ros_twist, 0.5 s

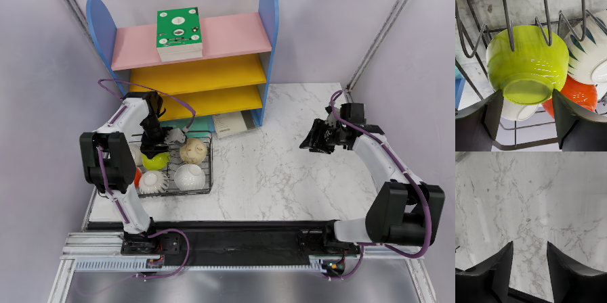R 322 -258 137, 51 36 -78, -8 -89 -46, 40. L 332 329 103, -14 -1 -99, -99 0 14, 59. Camera -109 14 859, 50 3 -87, 0 -100 -3

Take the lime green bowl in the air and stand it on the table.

right_twist: {linear: {x: 0.000, y: 0.000, z: 0.000}, angular: {x: 0.00, y: 0.00, z: 0.00}}
right_gripper: {position: 0.040}
left_twist: {linear: {x: -0.001, y: 0.000, z: 0.002}, angular: {x: 0.00, y: 0.00, z: 0.00}}
left_gripper: {position: 0.040}
